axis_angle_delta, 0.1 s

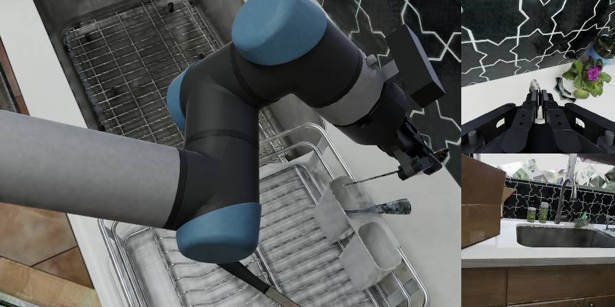R 785 -127 545, 63 -30 -71, -20 -95 22, 6. Camera 472 -361 1126, 13 46 -88, 96 -28 0

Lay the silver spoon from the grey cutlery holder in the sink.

position: 0.2 -0.2 1.3; rotation: -0.42 -0.89 0.19 0.2; gripper: 0.0
